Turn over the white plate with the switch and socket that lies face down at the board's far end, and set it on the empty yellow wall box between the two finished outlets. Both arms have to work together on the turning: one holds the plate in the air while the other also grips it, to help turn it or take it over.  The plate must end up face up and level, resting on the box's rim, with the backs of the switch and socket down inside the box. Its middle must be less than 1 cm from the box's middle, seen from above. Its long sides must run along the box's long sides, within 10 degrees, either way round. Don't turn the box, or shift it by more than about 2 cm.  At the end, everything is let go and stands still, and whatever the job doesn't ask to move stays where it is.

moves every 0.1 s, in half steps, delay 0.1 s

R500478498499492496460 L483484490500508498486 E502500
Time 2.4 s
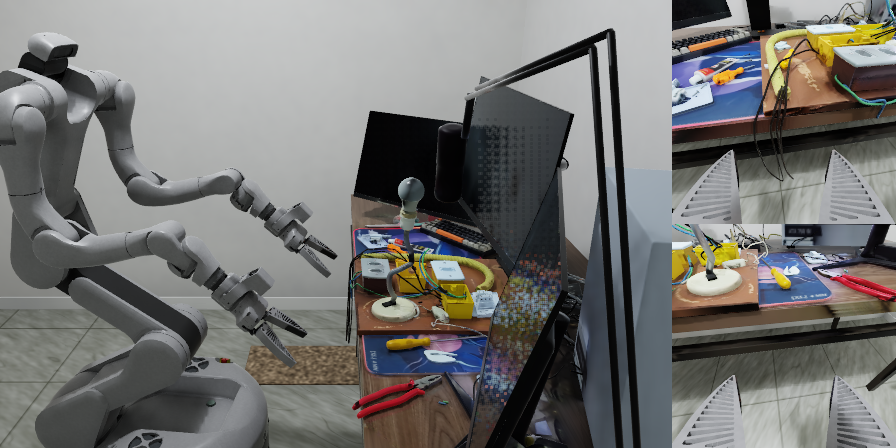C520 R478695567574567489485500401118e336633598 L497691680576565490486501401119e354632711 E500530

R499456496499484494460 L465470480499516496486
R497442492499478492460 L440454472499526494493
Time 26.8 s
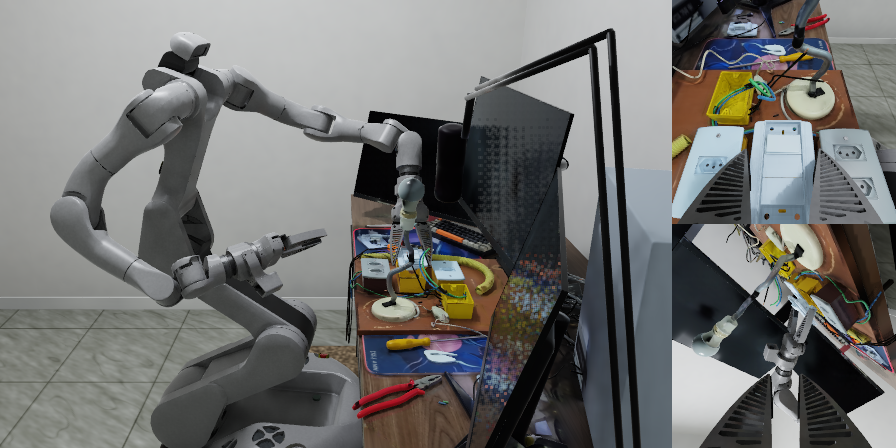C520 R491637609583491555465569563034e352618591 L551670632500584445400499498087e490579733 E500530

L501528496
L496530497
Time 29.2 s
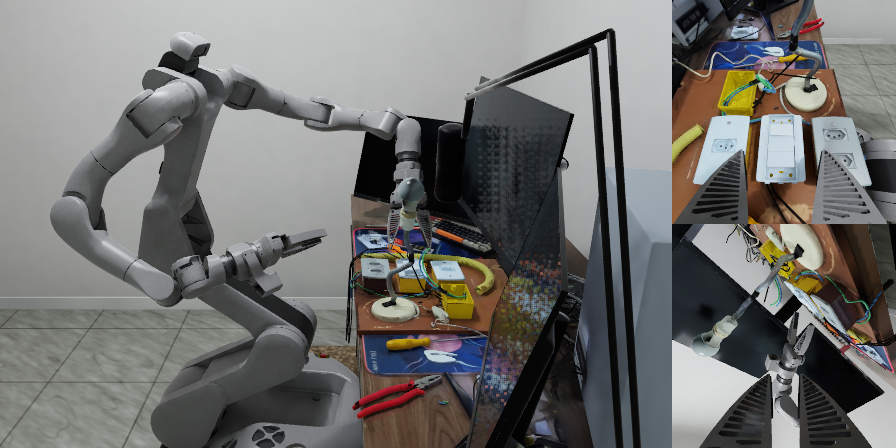C520 R491637609583491555465569563034e352618591 L551659643499584445400499499096e488571742 E500530

L502474514
L503486506
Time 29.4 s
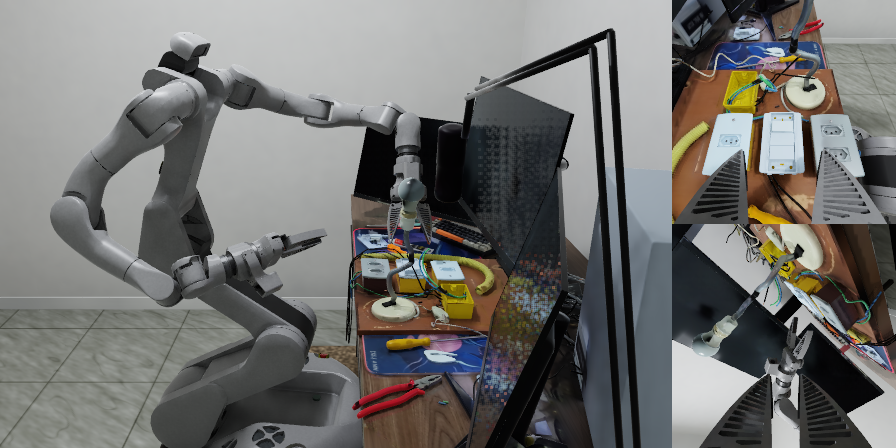C520 R491637609583491555465569563034e352618591 L551656645500584446400499499096e487570744 E500530

L500492500
L500492500
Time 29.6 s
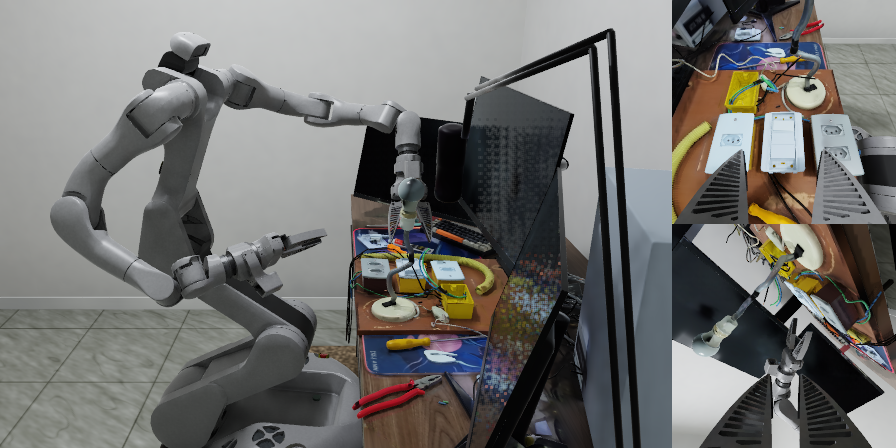C520 R491637609583491555465569563034e352618591 L551656645500584446400499499096e487569744 E500530

L500492500
L500492500
L500494500
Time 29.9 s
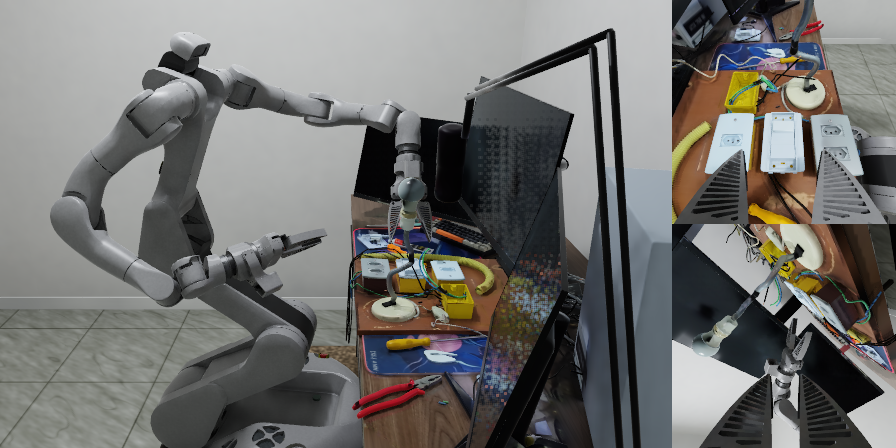C520 R491637609583491555465569563034e352618591 L551656645500584445400499499096e487569744 E500530

hold
hold
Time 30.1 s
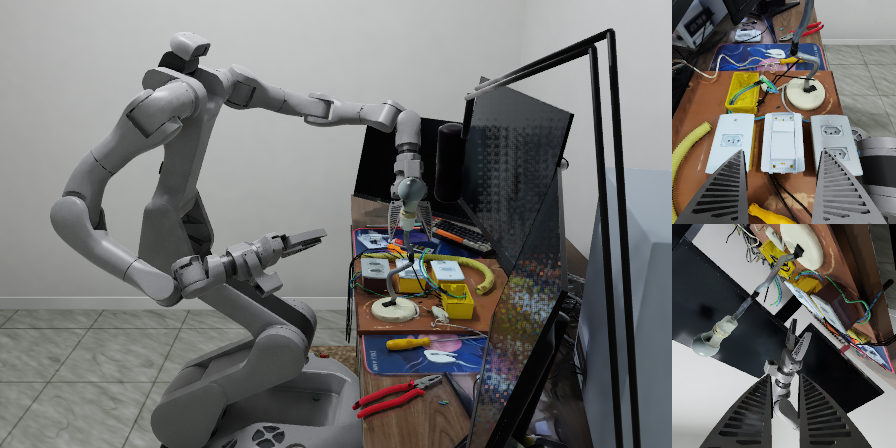C520 R491637609583491555465569563034e352618591 L551655645500584445400499499097e487569744 E500530

hold
hold
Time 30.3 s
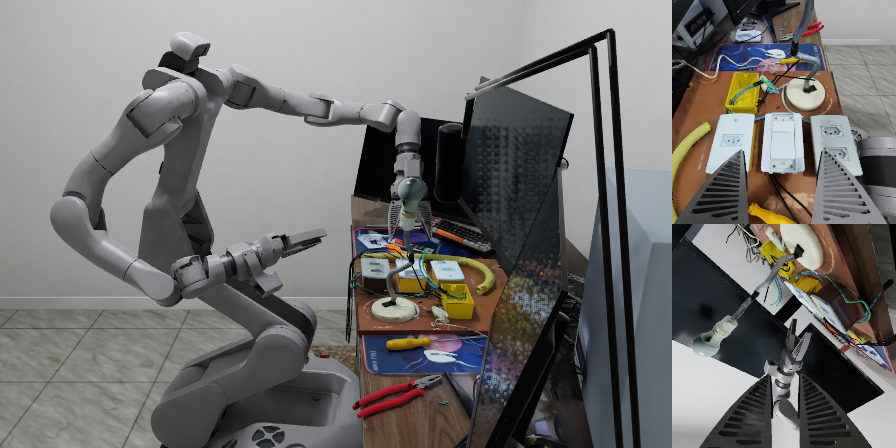C520 R491637609583491555465569563034e352618591 L551655645500584445400499499097e487569744 E500530

hold
hold
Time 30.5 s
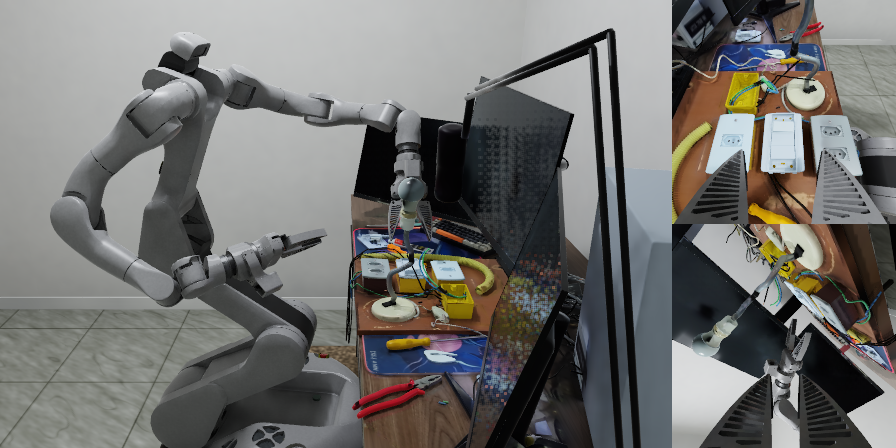C520 R491637609583491555465569563034e352618591 L551655645500584445400499499097e487569744 E500530

hold
hold
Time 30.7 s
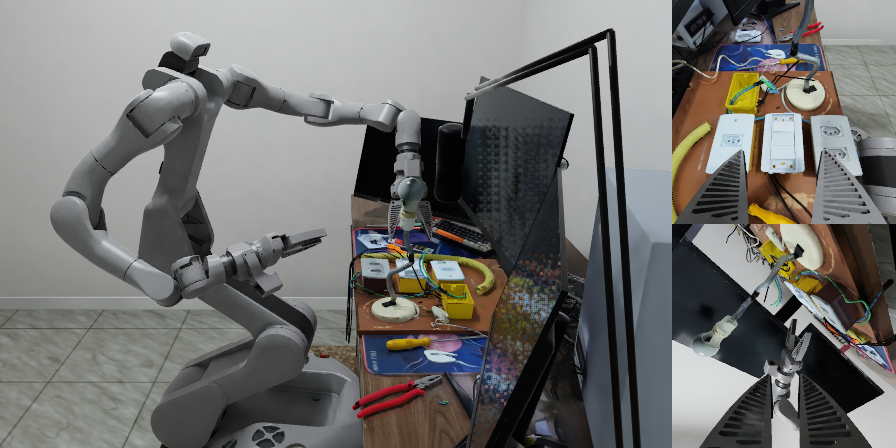C520 R491637609583491555465569563034e352618591 L551655645500584445400499499097e487569744 E500530

hold
hold
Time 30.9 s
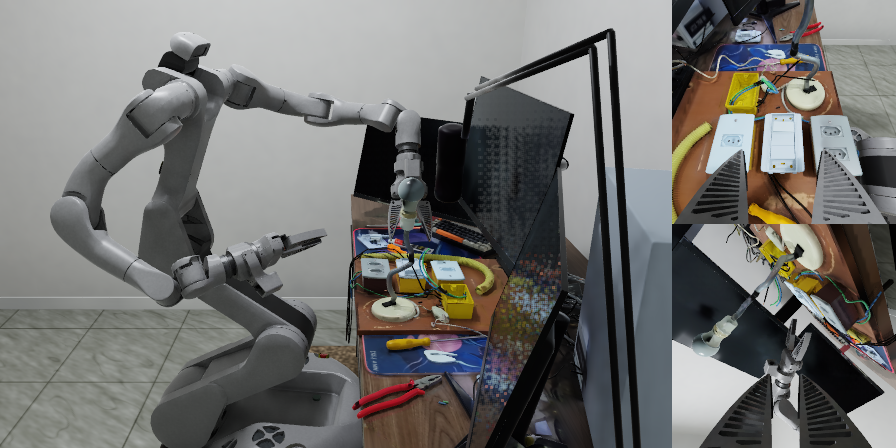C520 R491637609583491555465569563034e352618591 L551655645500584445400499499097e487569744 E500530

hold
hold
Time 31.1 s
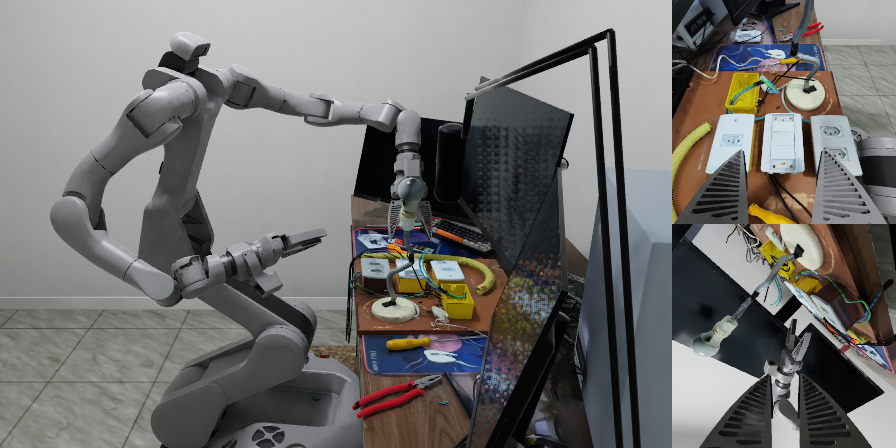C520 R491637609583491555465569563034e352618591 L551655645500584445400499499097e487569744 E500530

done
